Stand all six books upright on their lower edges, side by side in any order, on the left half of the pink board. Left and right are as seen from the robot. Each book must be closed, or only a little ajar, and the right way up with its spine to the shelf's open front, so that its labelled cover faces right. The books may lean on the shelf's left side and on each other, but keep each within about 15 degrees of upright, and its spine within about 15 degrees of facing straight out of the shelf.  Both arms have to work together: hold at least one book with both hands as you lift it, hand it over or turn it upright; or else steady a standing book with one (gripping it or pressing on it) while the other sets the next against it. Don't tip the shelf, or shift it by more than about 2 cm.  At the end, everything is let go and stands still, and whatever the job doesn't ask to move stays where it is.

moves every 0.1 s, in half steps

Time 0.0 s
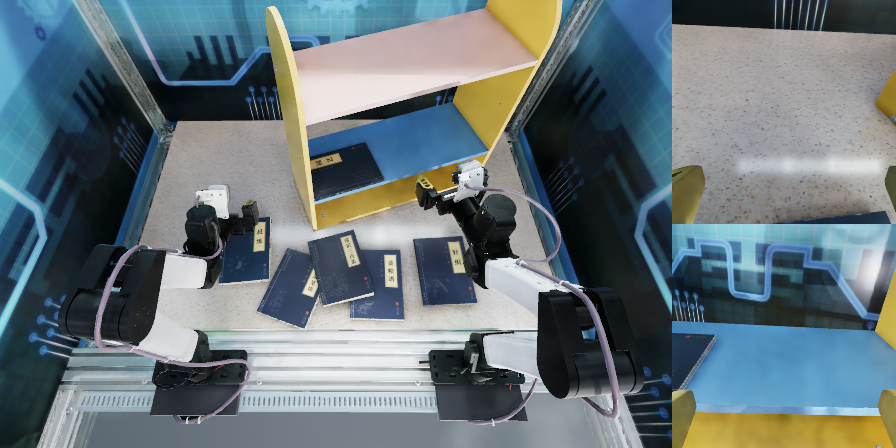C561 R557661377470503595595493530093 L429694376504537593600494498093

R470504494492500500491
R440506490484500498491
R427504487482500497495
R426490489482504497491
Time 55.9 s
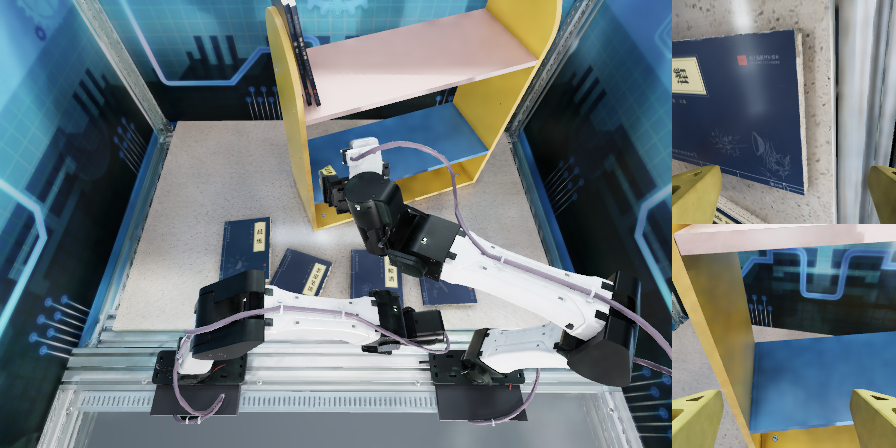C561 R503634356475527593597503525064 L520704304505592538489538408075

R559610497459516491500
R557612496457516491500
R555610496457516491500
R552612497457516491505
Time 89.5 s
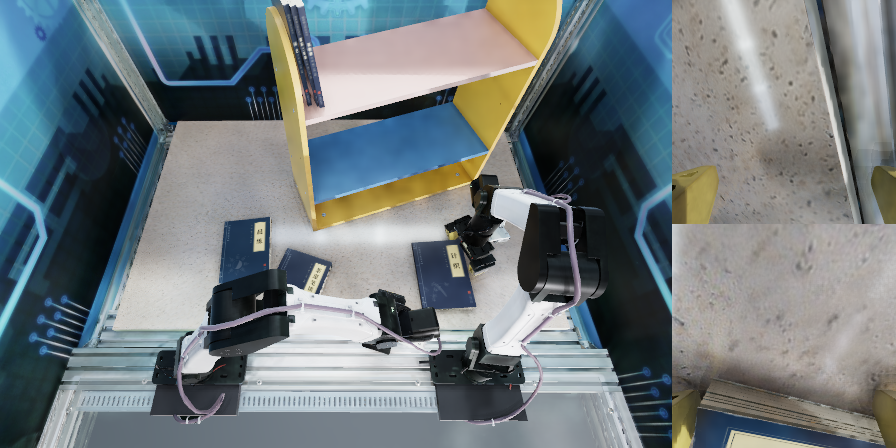C561 R579716348498600498536499407087 L525716307512592537473539412079

R449492451502524501500
R448494455504530501500
R447494459504532501500
R444494462506532502500
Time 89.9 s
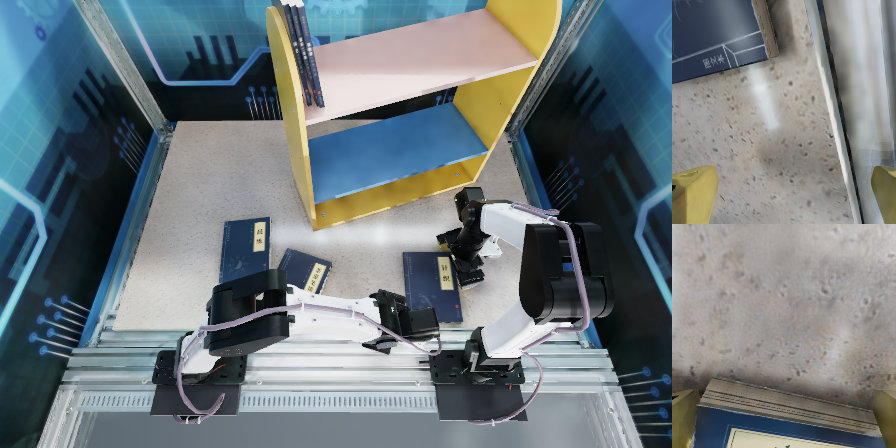C561 R571716339498600497526498403087 L525716307512592537473539412079

R441494464505534503500
R440494468505534503500
R440494470505534503500
R442494478505522503500
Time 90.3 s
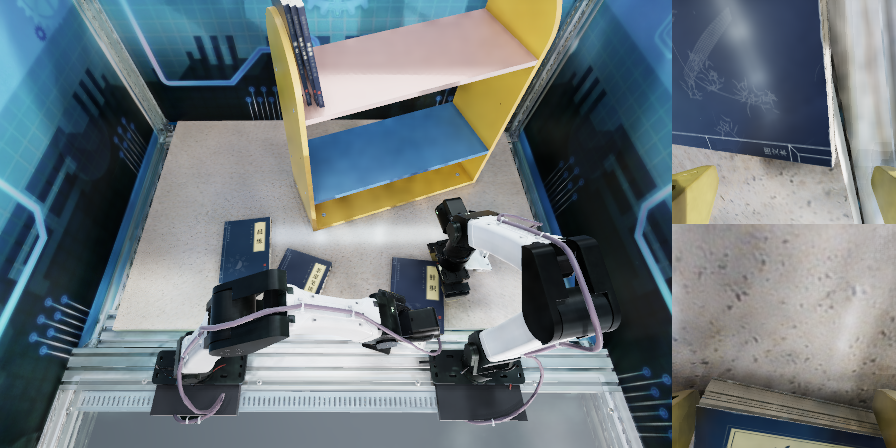C561 R563716332499600497515498401087 L525716307512592537473539412079

R445492488505510505500
R449492497507496506500
R452492502507488506500
R464492505506490508500
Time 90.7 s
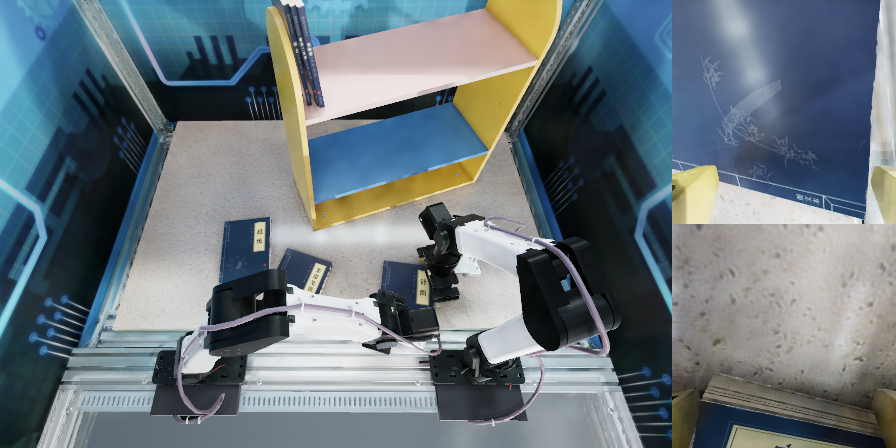C561 R557716330500600497518497402087 L525716307512592537473539412079

R464492509504488507500
R468494512505486505500
R464492511507482506500
R464492511504484507500
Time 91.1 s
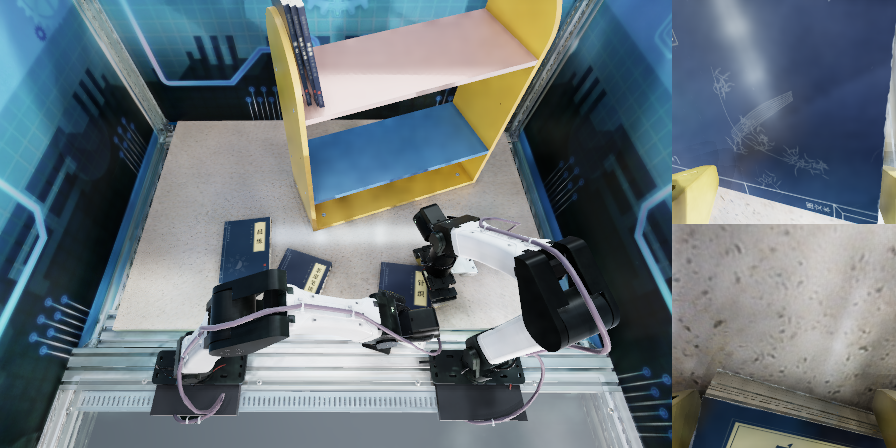C561 R555716330502600499522498402087 L525716307512592537473539412079

R460492510504482509500
R457492507501480511500
R451492504501476513500
R450492501499476512500
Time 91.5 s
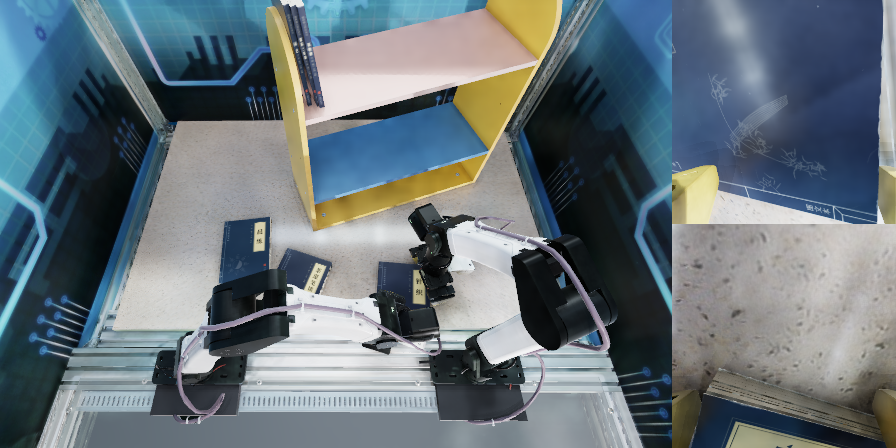C561 R554716331504600501526500404088 L525716307512592537473539412079

R453492496498478514500
R458494493496482515500
R461494490494486515500
R462494488494486515500
R462494488494486515500
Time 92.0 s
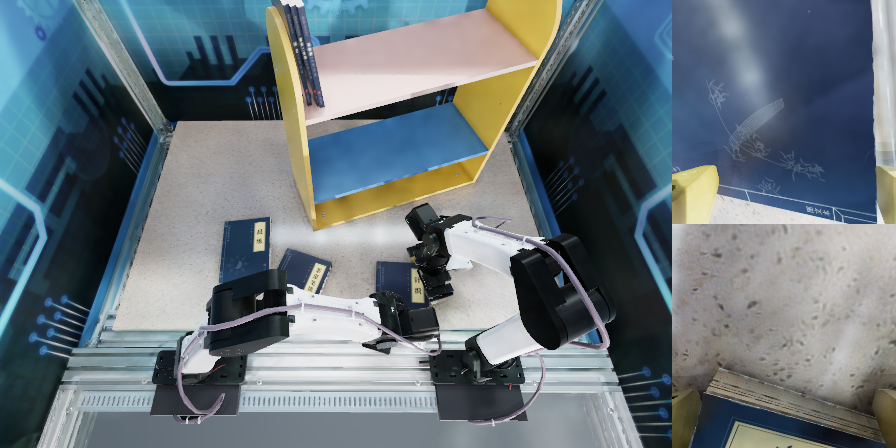C561 R553716332504600503529501404088 L525716307512592537473539412079

R462494488494486515500
R464494486492488514500
R467496485492490514500
R467496485490490514500
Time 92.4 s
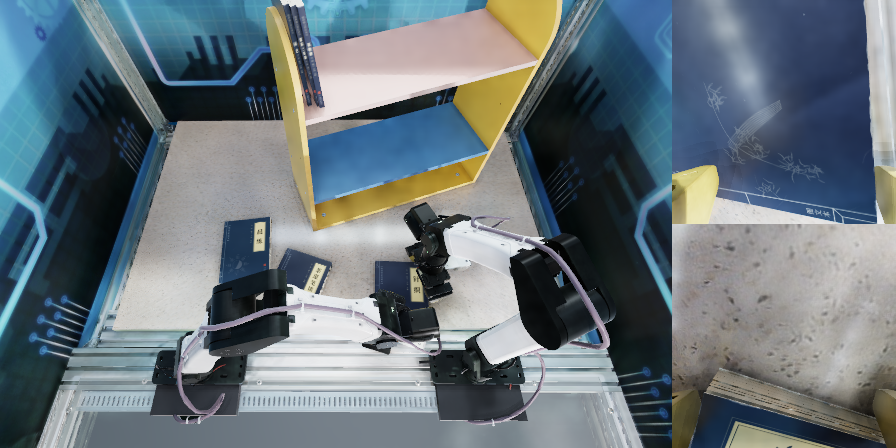C561 R553716333504600504531502405088 L525716307512592537473539412079

R469496484490492514500
R469496484490492514500
R469496484490492514500
R472498482490492514500
R472498480490494514500
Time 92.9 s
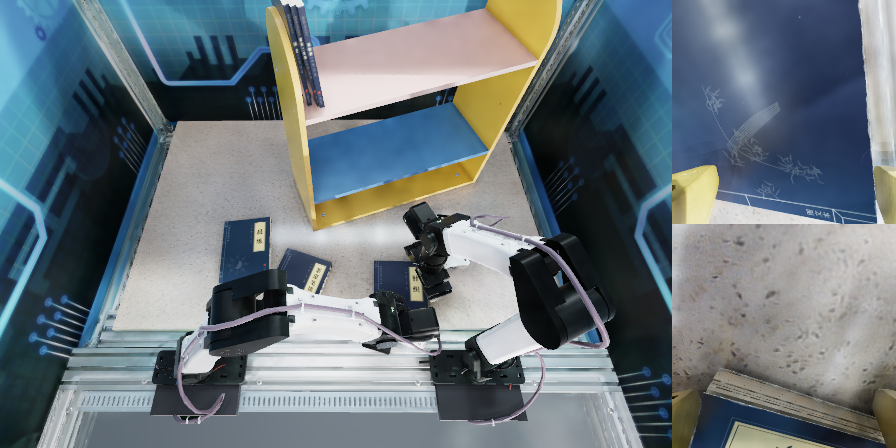C561 R552715333504600504532503405088 L525716307512592537473539412079

R474498481490494514500
R474498481490494514500
R474498481490494514500
R474498481490494514500
R474498481490494514500
R474498481490494514500
R474498481490494514500
R465500474490486514500
R459500466488476513500
R455500459488468513500
R454502448486462513500
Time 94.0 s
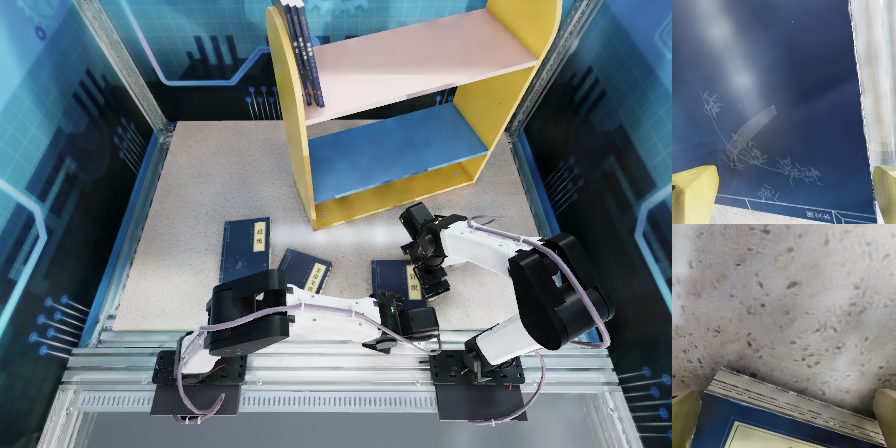C561 R550715335504600508538506408088 L525716307511592537474539412079

R459502444482468514500
R466504439477474515500
R472504435473480516500 L508484502501502496491
R475504431471482515500 L511466505504502493491
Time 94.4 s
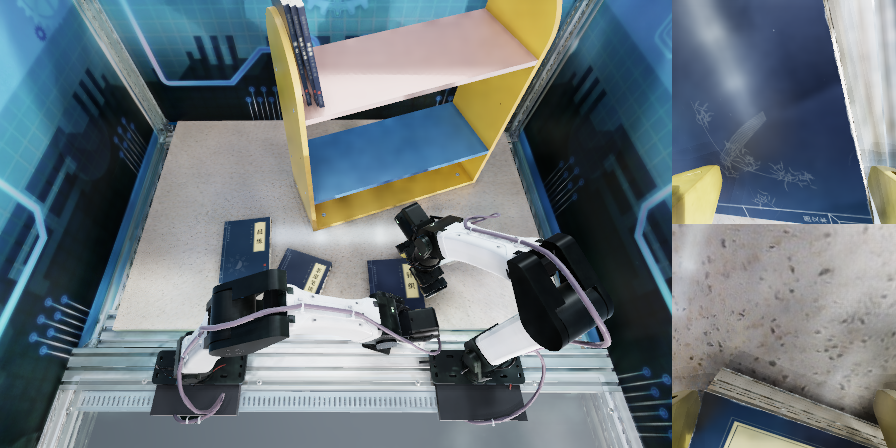C561 R548715336504599512543509410088 L524716306511593535473537411073

R477506432472484513500 L516448510507502487485
R481506433472486511500 L522430520513500481489
R484506436472486511500 L523418529531498477489
R489508441475490510500 L525408540548496474493
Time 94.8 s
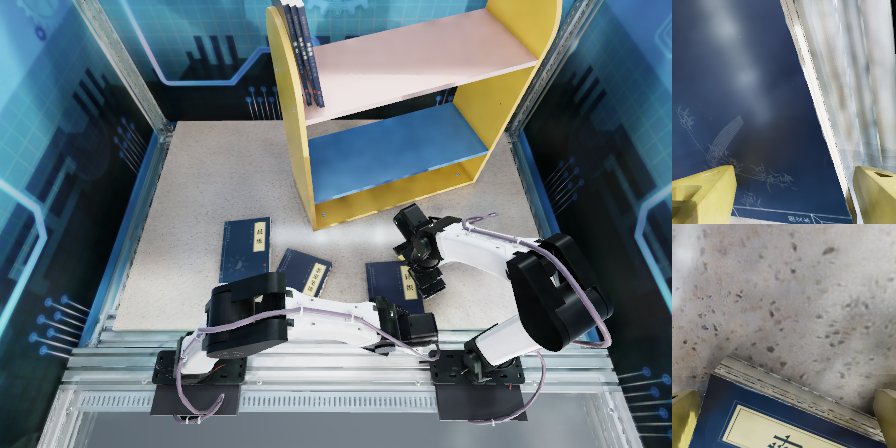C561 R547715335502599510546508411088 L523716304510593535470537412058

R492508446475492508500 L526402548562496469491
R493510448477492508500 L529398555571494465495
R493508448477492508500 L529396555578492463493
R493508448477492508500 L527396555581490461495
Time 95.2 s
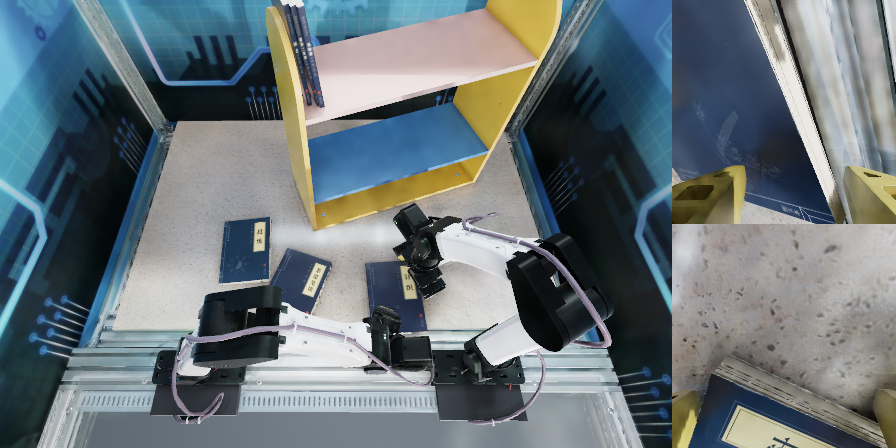C561 R546715335501600510547508412088 L523714302517583553468555423049

R493510448477492508500 L522396549583488460492
R493510448477494508500 L518398548584484458495
R493510448475494508500 L516406548584482458487
R493510448475496508500 L514412547582482458489
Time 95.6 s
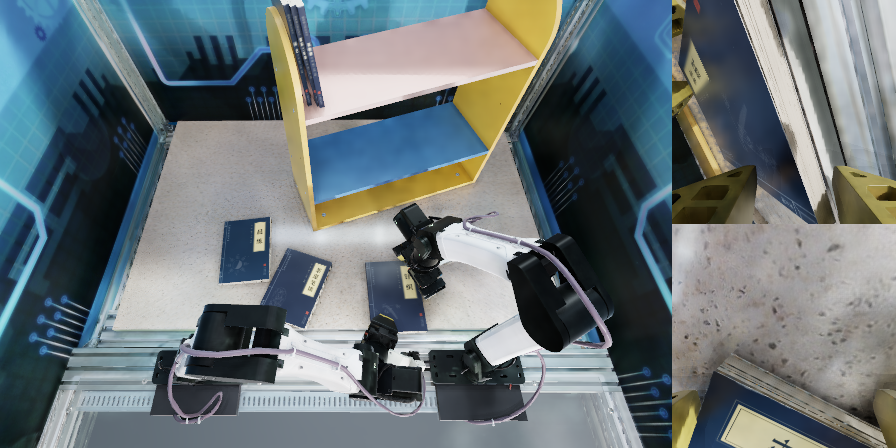C561 R546715335501600510548508412088 L523712302524566571469575441039

R501486451476496506500 L517414546567482460462
R509460457478498505500 L519414538551484464467
R520436462480490505500 L523420529532488471478
R530420473486484507500 L514454524512492485486
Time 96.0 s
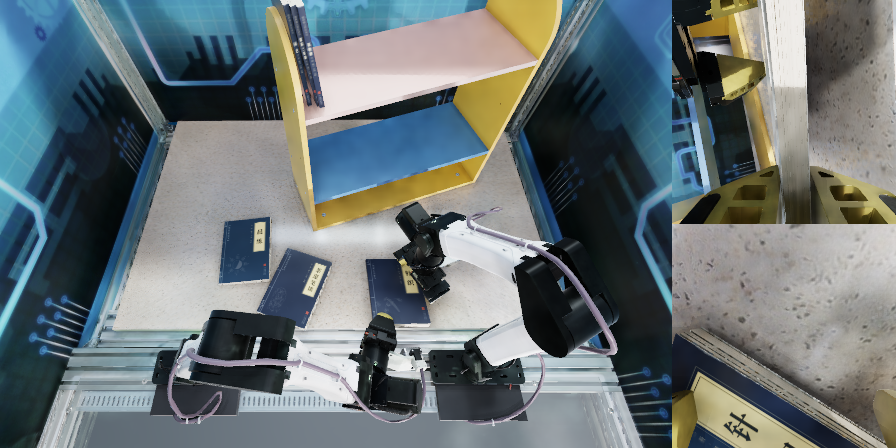C561 R547712330499600501551501414088 L524703306527537589485593466011

R528416503500486508500 L510474517500496492490
R512402526513480507500 L477460502501502504491
R494398531515474506500 L445438489505504512491
R472390536517468507489 L416416482510504515491
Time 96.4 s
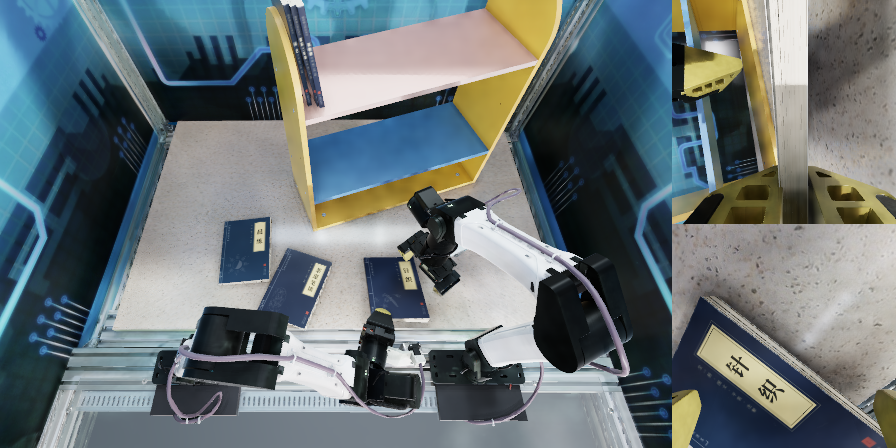C561 R547698330493600497561502421086 L521699308527535590487594467009

R457388536518466509489 L398402477516504519492
R442390530518464509487 L396396472520504518492
R435396528518464509493 L395388474524502512492
R426404528517464507489 L391382481528500510492
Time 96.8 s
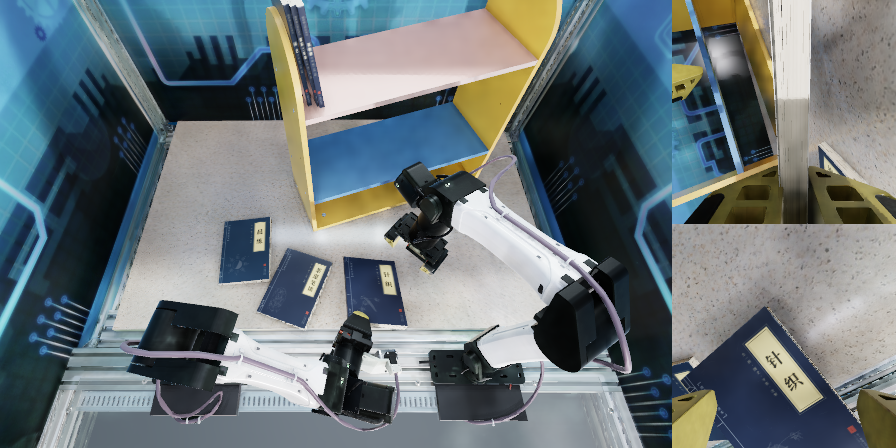C561 R535681333485599502576512436069 L508690303526537589475592469009

R424412529515466506492 L386378486533498509492
R428422529515470506489 L412400497541508540492
R439434527515474506493 L441420505546518562492
R452444525515480506500 L469434508545524572492
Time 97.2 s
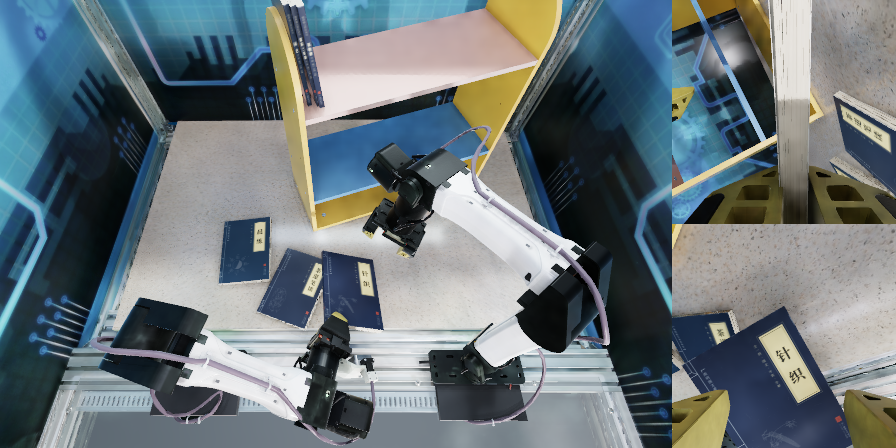C561 R522671334481598501586517452057 L497683301522535591454586478009

R471460525514488504500 L484438506539522556492
R474466526515490504493 L491440504536522551492
R474472526515492504493 L493440502535522547492
R470472527515492506500 L495442503534522544492
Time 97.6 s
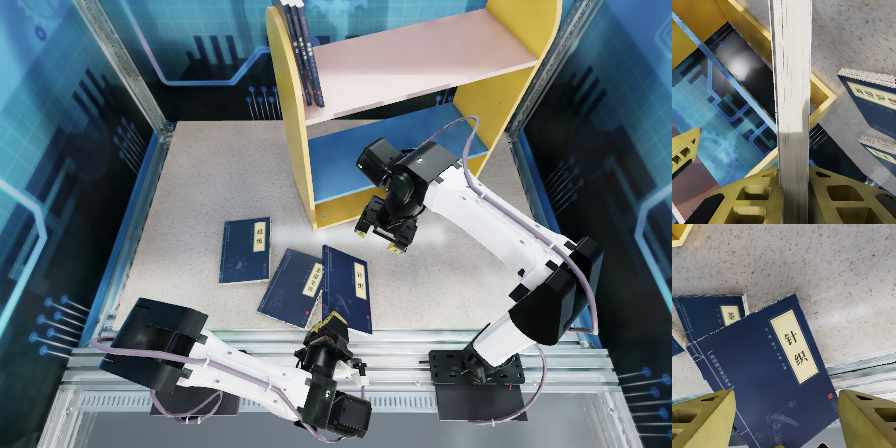C561 R517667334480598500590519460051 L496683301521534592431571489009

R471472530515492506500 L497442503533520540492
R475474531515496506500 L497442503531518533492
R479474532517496507500 L497442503528516526492
R480476530517498507500 L497442503529516524492
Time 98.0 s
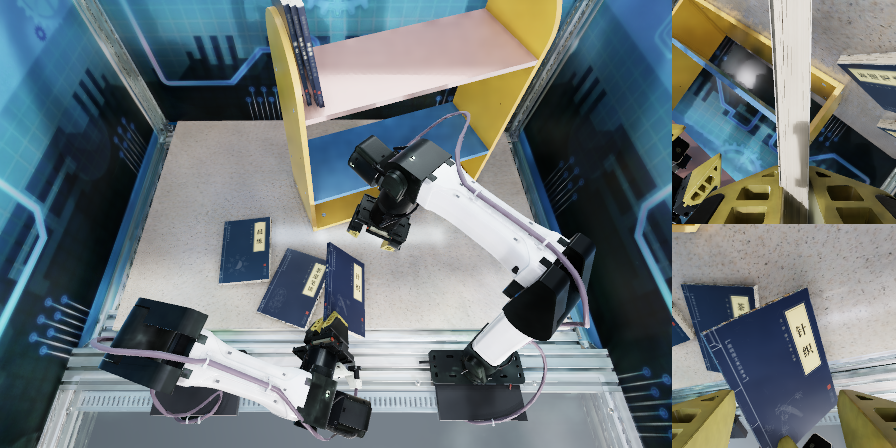C561 R514666333478598500591520464051 L496683301521534592419559496009

R479476532517498507500 L497442503527516522492
R477476533515498506500 L495442503528514520492
R483478533515500506500 L495442503526512511492
R489480532515502504500 L495444503524510504492
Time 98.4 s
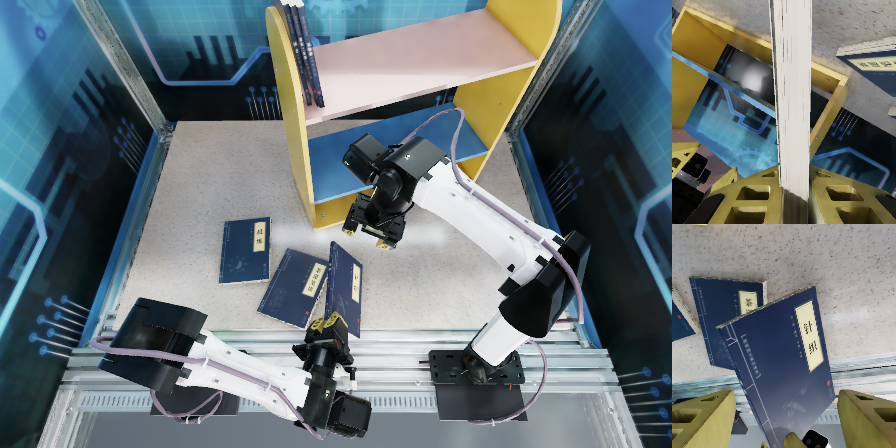C561 R512665334477597500592521468051 L496682301521534592412548502009

R494482531515504504500 L495444503523508500492
R494482531515504504500 L496444501521508497492
R495482534515504504500 L496444501522506495492
R495482534515504504500 L495444503520506495492
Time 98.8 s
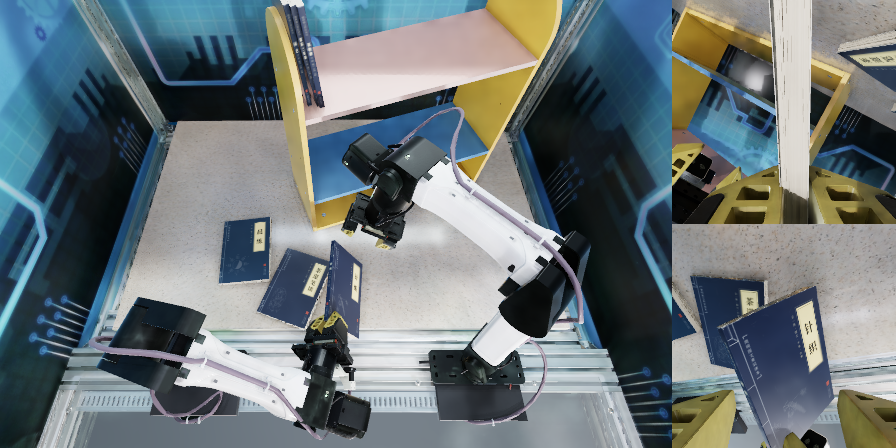C561 R511664334477597500592522469051 L496681301522533592412547504009

R496486532514504504500 L497448503520506495492
R497492526512504503500 L499458504516504494492
R499496520508504500500 L501472502513502497492
R499498518508504502500 L501488502508502500492
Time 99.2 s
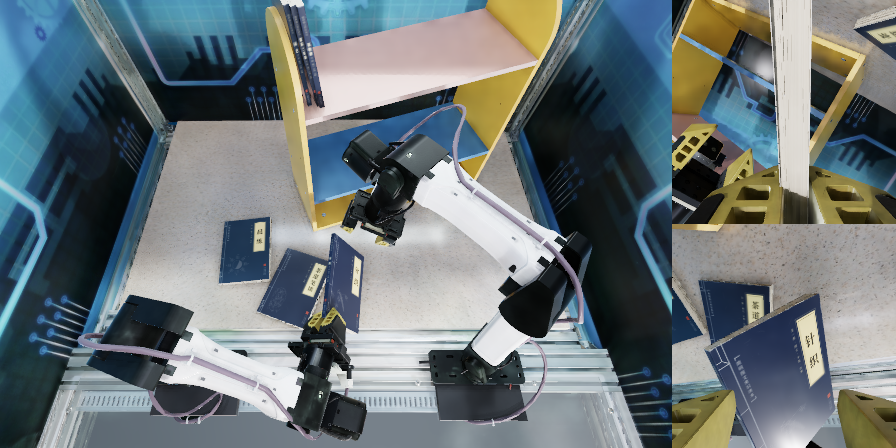C561 R511663335476597503592523469051 L495676301524527593413548508009

R498498516506502502500 L502494501
R497498512 L504498499
R498500506
hold
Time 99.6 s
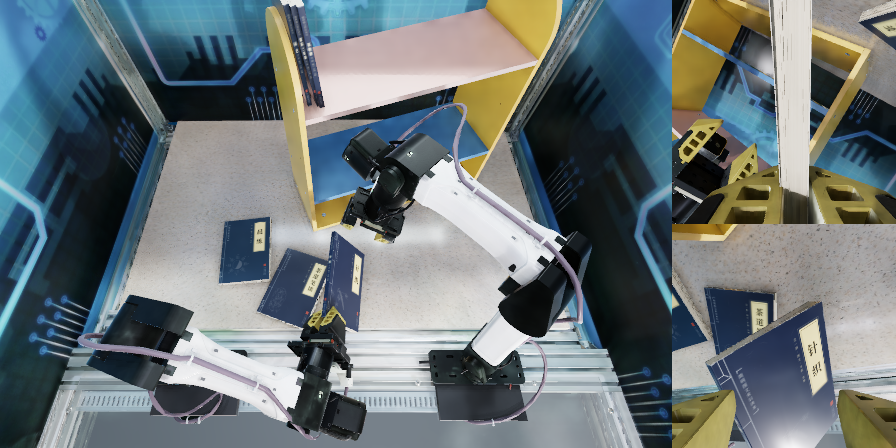C561 R511663337476597505592525469051 L495675302524525594413548510009

L502504499
L502502499
hold
L502502499
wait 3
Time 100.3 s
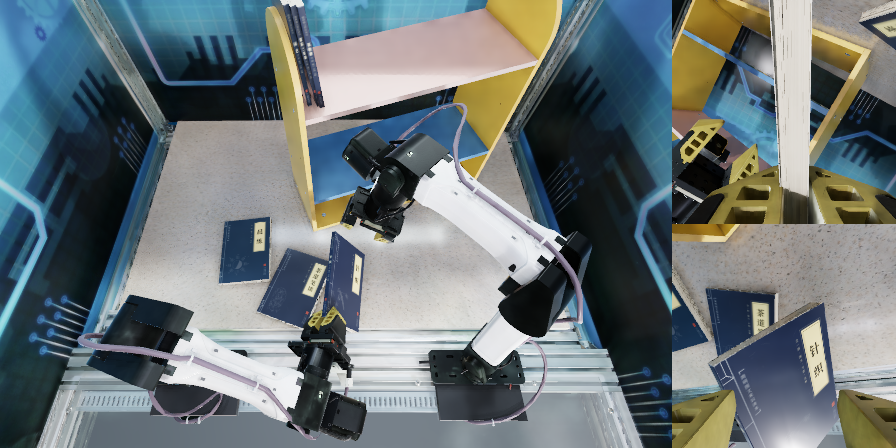C561 R511663337476597506592525469051 L495675301524525594413548510009

hold
hold
hold
hold
R497498489514504495500 L500502500511510542492
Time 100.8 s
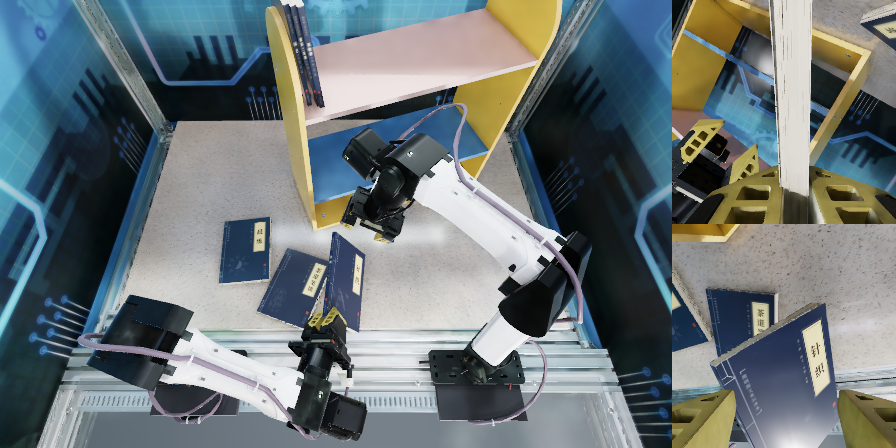C561 R511663337476597506592525469051 L496675301525525594413548510009

R495498480529510491500 L500502500523520585492
R495496474543514487500 L500502500532530620492
R496486468551518487500 L500502500538534638492
R501476480556524490500 L500502500528526607492
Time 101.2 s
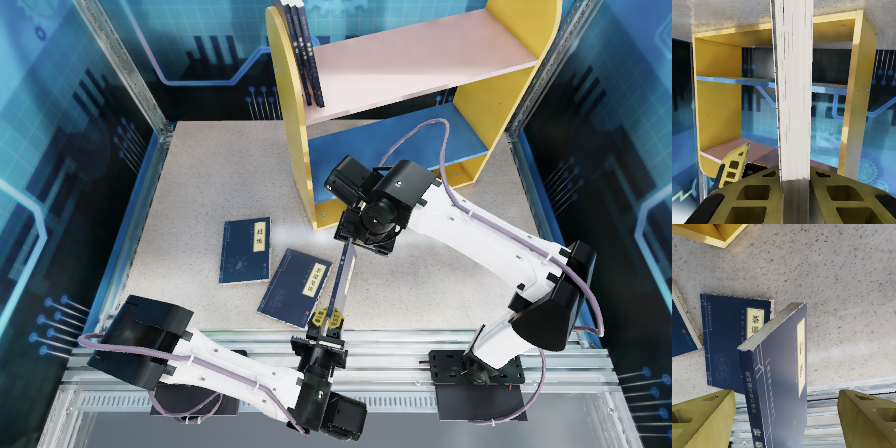C561 R508664331484596522594522473051 L496675301524525594403498525009

R506478487558528491500 L500502500517516569492
R505506503545526495500 L500502500509510537492
R504530516531522500500 L498502499505504522492
R502540523520518503493 L498502499503502513492
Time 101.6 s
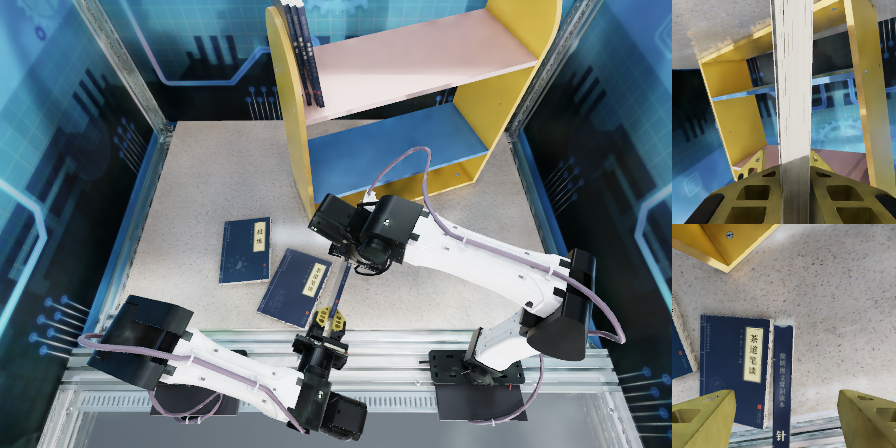C561 R507668329491592539594521472050 L496675301524525594407478530009

R496536522515512506493 L498502501502502509492
R493514517513508507476 L498502501502500507492
R497502512509508506479
R502496509507508504465
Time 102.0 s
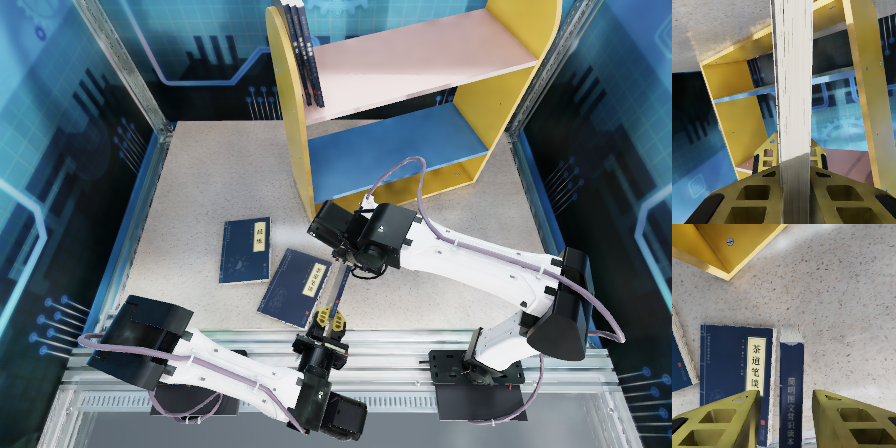C561 R506672330491590542593523471025 L496675301524525594408476530009

R507498506505506503476
R505498505506506502491
R505498505506504502492
R505498505506504502492 L498502499501500502514
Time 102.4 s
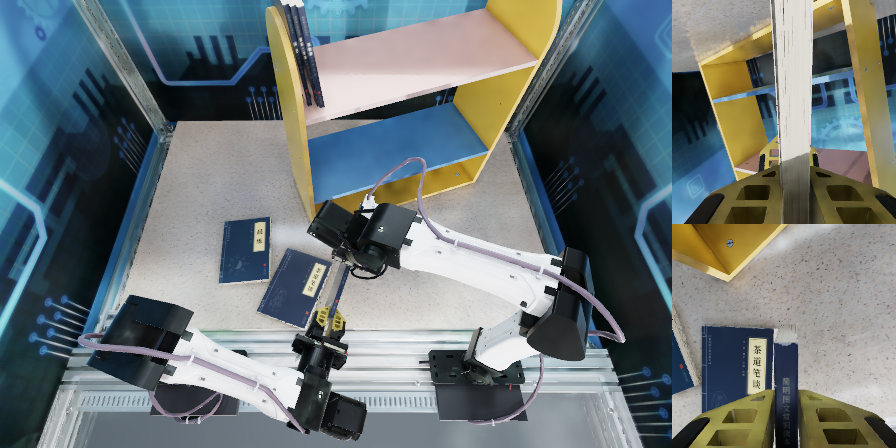C561 R506672330490590542592524470009 L496675301524525594408476530010

R507498504506504502492 L499502498499500502514
R512470516513504497492 L497498489499500502534
R512438524519504499492 L497496479500500500523
R514408526525502498492 L493498471498500499527
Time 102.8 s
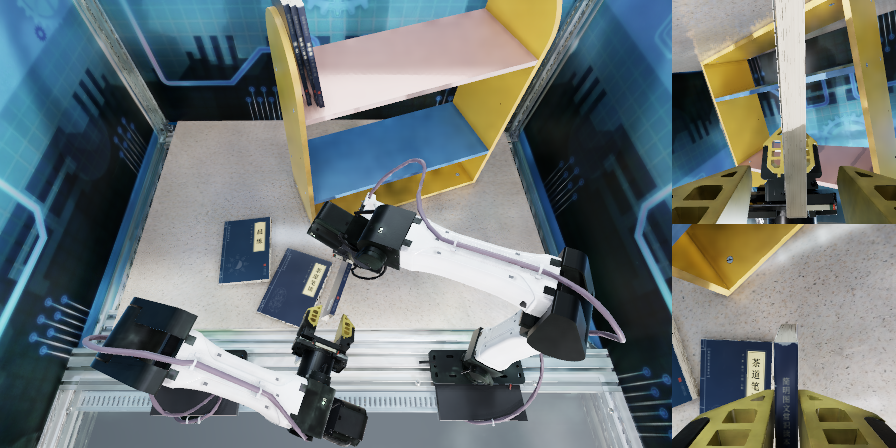C561 R507670333493587548592525469009 L496674299525525594408474531048

R517390523530498496492 L486500474498498499516
R521408514524496494492 L484500483498496499508
R530408506526494488492 L485504494
R532404498528490487492 L485506500496494501500
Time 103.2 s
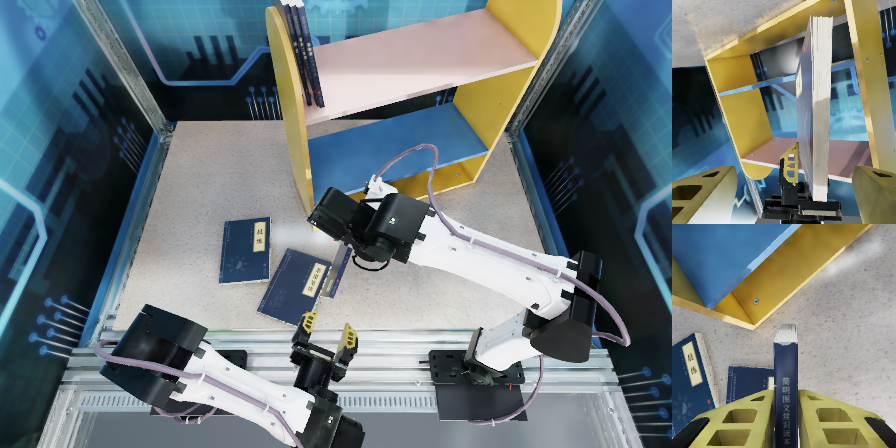C561 R508658338494580560592528471009 L496673296526523594408475531059

R528404495528488487492 L487508501496496501500
R528394495532488488492 L491510502487488470500
R533390494535488486492 L492510500477482438500
R531390494535486486492 L494512500472476418500
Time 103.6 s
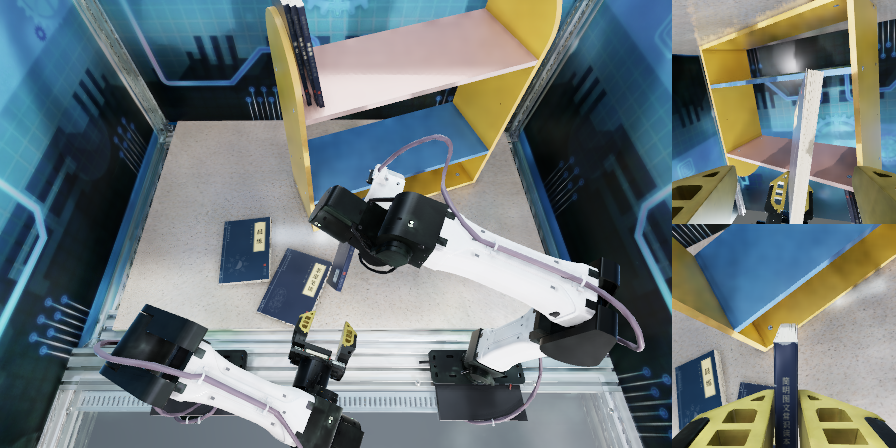C561 R509645338493569572594529480009 L495673296525523594404491528059

R535388493535486485492 L494512500469474407500
R537386493535488485492 L494512500467472400500
R536384491537488485492 L494512500466472396500
R536386489538488483492 L483518510465472420500
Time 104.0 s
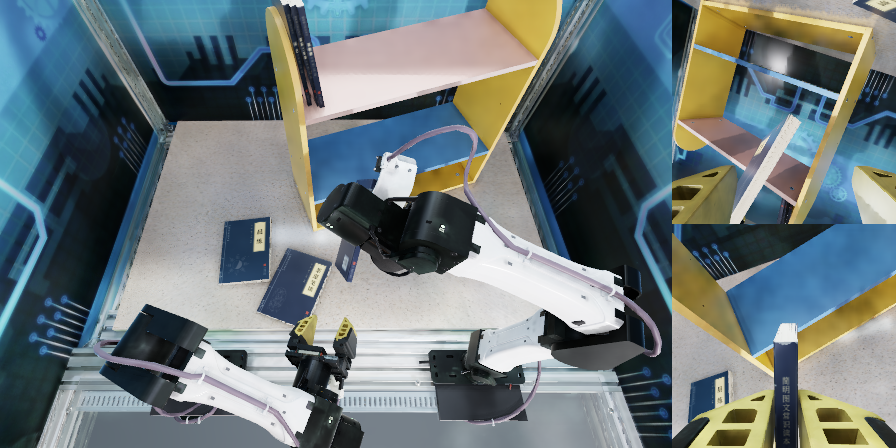C561 R512632337492558581595529489009 L495673296526523594407532518059

R536386489538488483492 L474526520462472447500
R538382489538488483492 L466534528459474466500
R531412492528492487492 L469532525464480478500
R529410493528492489492 L467536524463480482507
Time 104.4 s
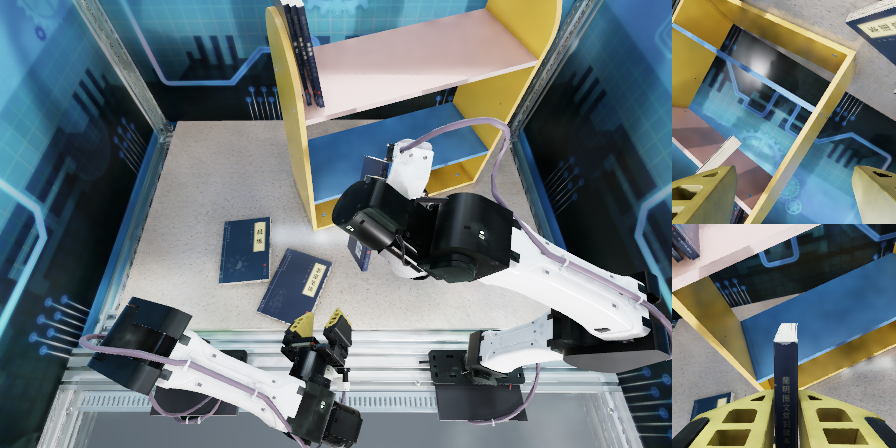C561 R515617336490543590597523499009 L492673300521530593415552502061

R524404494532492490492 L469542523462482488507
R520388493536490491492 L464546528457480489500
R520374493540488496492 L463546530456480488500
R521366497542488497492 L464546526454482488500
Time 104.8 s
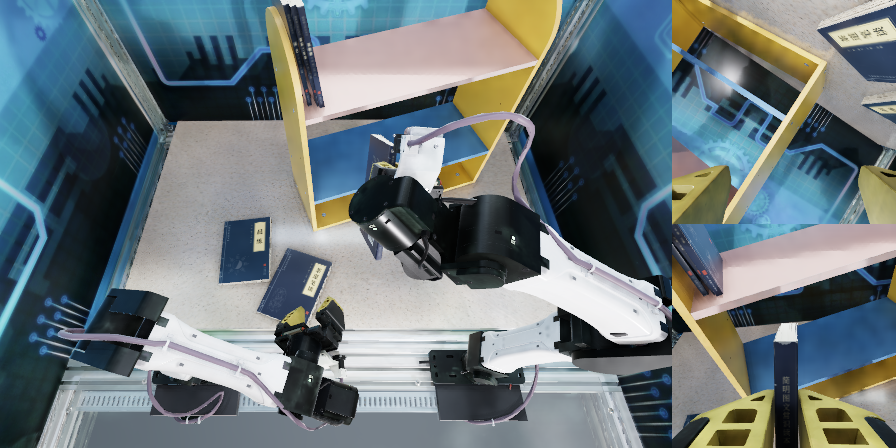C561 R517608335489533594598516506009 L487676304514540590417554489066

R519370499542488499492 L470546521454484488500
R512372501542488497492 L470546521454484488507
R503376505543488495492 L472546519452484487507
R496390507539488494492 L475544516454486488500
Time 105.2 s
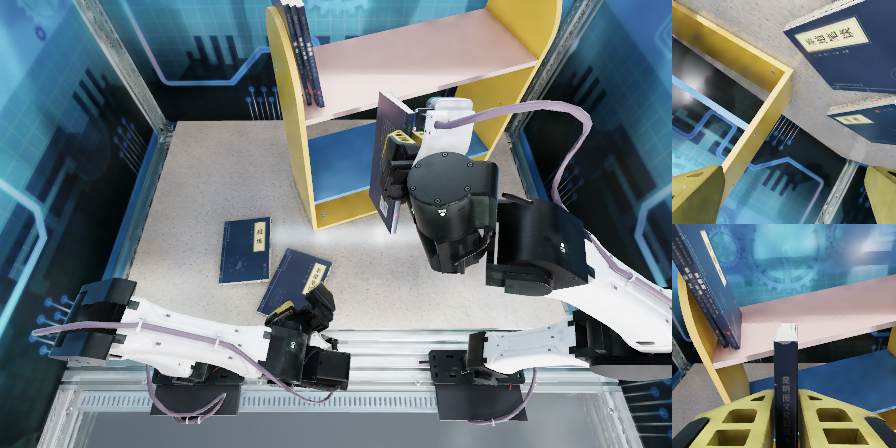C561 R520591336484515598598513514009 L481679310506554584421554471072

R491388512541486494492 L477544517454486486500
R490384516543484495492 L479544515453486483500
R488390513540480498492 L482542512457488484500
R480384513544476499492 L484542512455490482507
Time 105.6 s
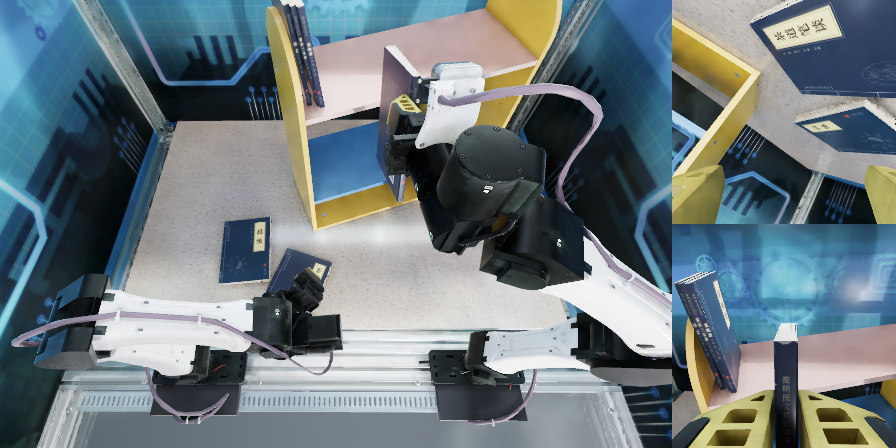C561 R520580339484500599599505516009 L474682316499567574427550454072

R473380516548472498492 L486542513453490481507
R470388513546472498492 L491540510458490480500
R456392519548470498492 L490542514454490479500
R441394528552468497492 L488544515450488476500
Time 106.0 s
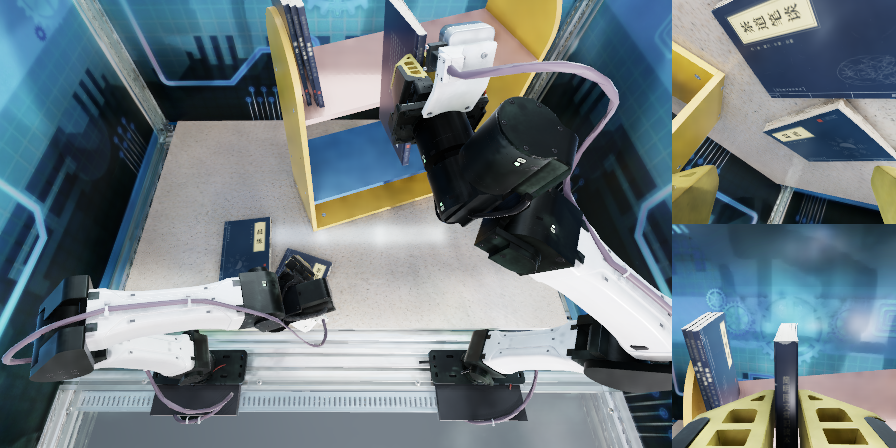C561 R521569345480485597598500520009 L468685320493579561433541439079

R446410517544470499492 L497536510459492477500
R442422522543470501492 L499538510459494475507
R439428525545470504492 L503542511456494472507
R450432516540472504492 L508534510464494472500
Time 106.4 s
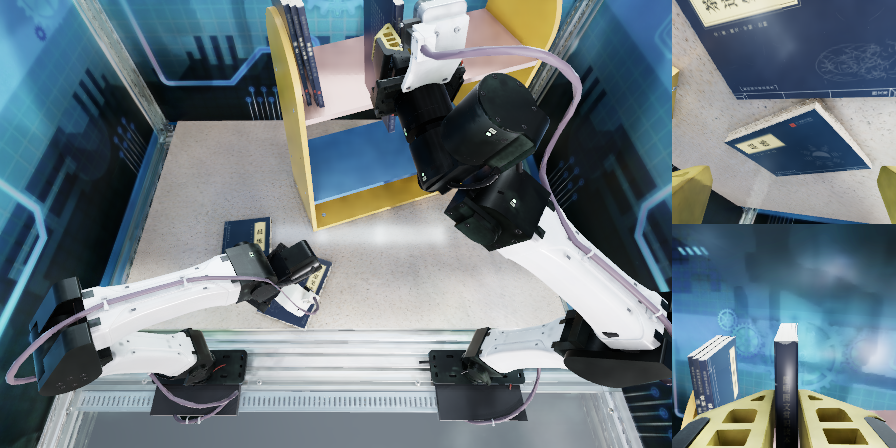C561 R514565354475473593597494525009 L460690326489590542444530422086

R446456525536476503492 L511536513465496474500
R439474525534476505492 L520538511466498472500
R436484531532478504492 L516540519464494472500
R447484521526480503492 L523526516476496473500
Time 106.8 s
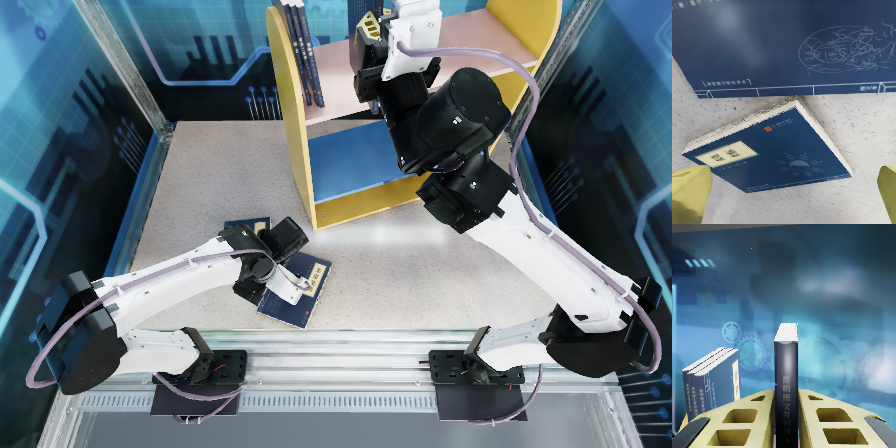C561 R508567362472466590596492527009 L455696328487596527452517414086

R449484513524480502492 L533518515483500471500
R459476506526482505492 L537512516485502471500
R465474505525484507492 L534514519485500471500
R463480507524484504492 L532512521486498474500
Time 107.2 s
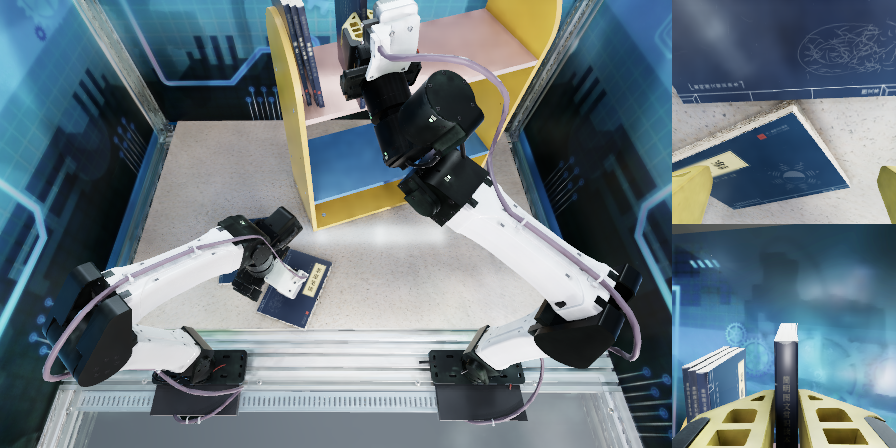C561 R505569367471463588596493528009 L454698330489598519455512412086

R464484505520484501492 L533510517491500473500
R467482501520484501492 L535506516493500473500
R469480498520484501492 L533506515495500474500
R470478496520486503492 L533506515494500476500
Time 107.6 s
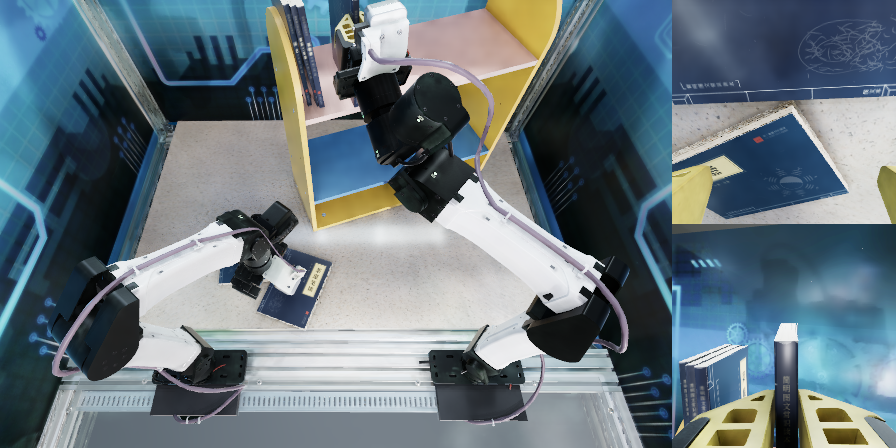C561 R503571369471461587596493529009 L453700330491599514456509410086

R469480498518486501492 L533506515494500476500
R469482498518486501492 L533506517494500476500
R472480495516486500492 L533504515496500476500
R475476491516486500492 L536502514498500477500
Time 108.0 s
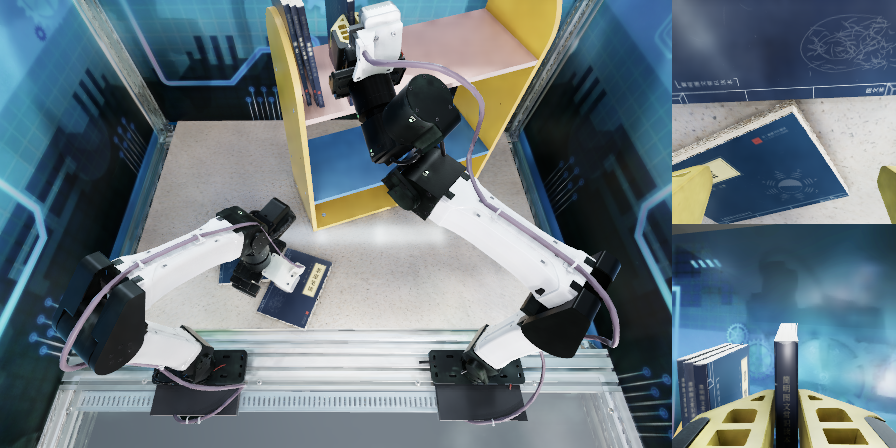C561 R501572371471461587596493529009 L452701331491599511458507410086

R478474488516486500492 L537500510500502477500
R479474486516486500492 L537500510500502477500
R479474486516486500492 L537500510500502477500
R479474486516486500492 L536500512500502477500
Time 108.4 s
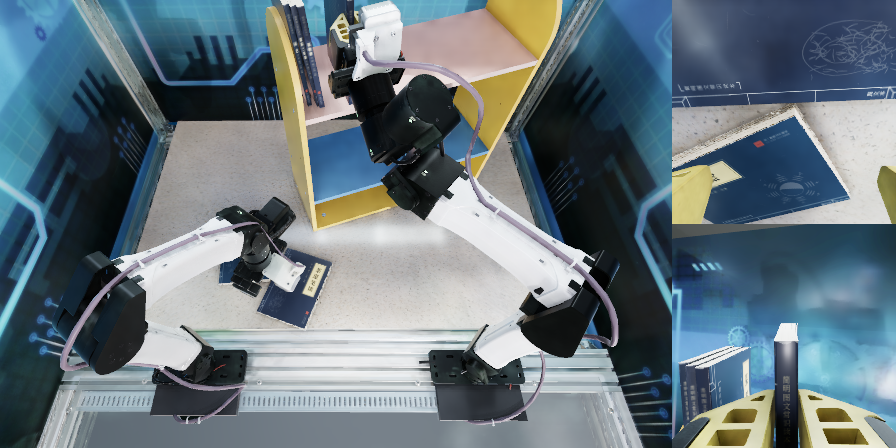C561 R501571371470459586595493530009 L453701331493599511458507410086

R480478489515486498492 L532500511501500480500
R484482490511490497492 L527500507500500484500
R490486491509492498492 L518500503499500489500
R494488492504496499492 L510500501
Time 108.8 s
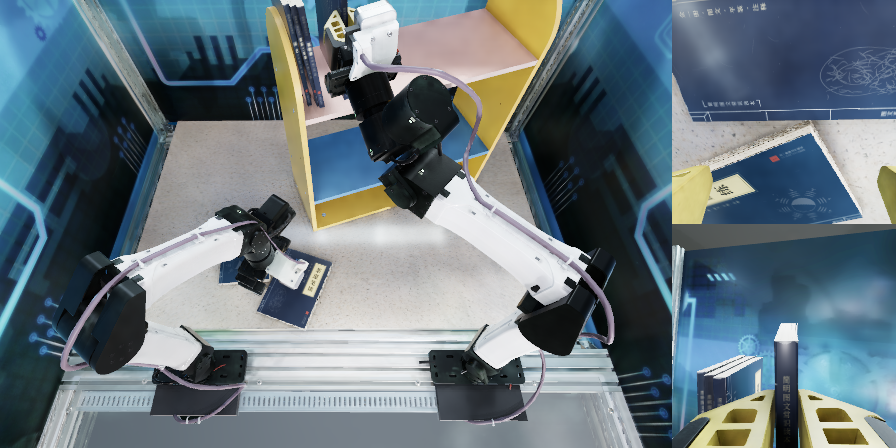C561 R499570370466455583594491534009 L457701332501599511458511410086

R499492496
R501496498
R502496499
R502496499
R502496499
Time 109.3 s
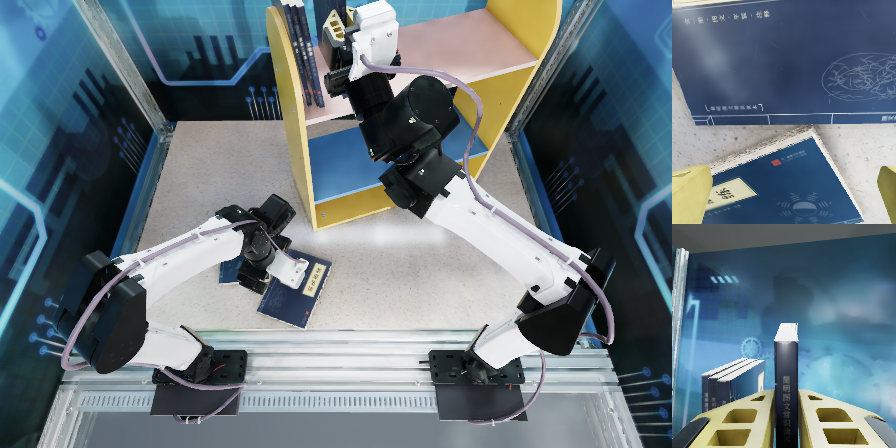C561 R498569370465455582593490534009 L457701333502599511458511410086

R502496501
hold
hold
R499506502
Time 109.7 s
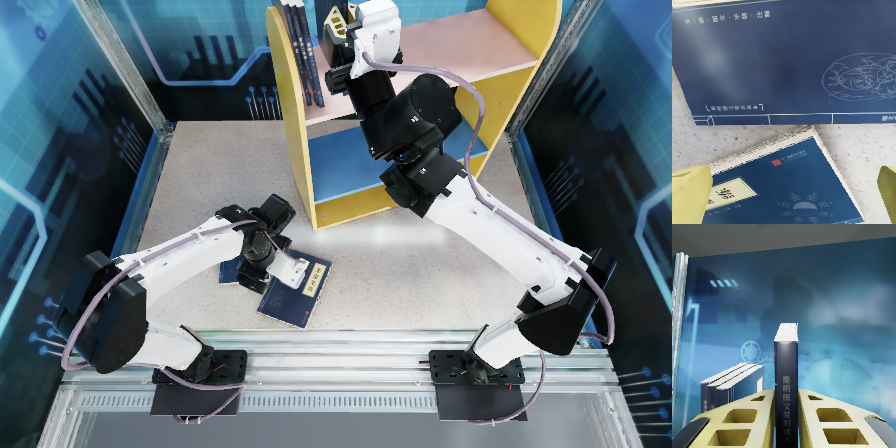C561 R499568369466454582594491534009 L457701333502599511458511410086

R499506504
R501506504
R485520509 L482518514486492498500
R472532511501500498492 L471534525474486495500
R474530512 L472534521474488495500
R471532509 L487534503483498495500
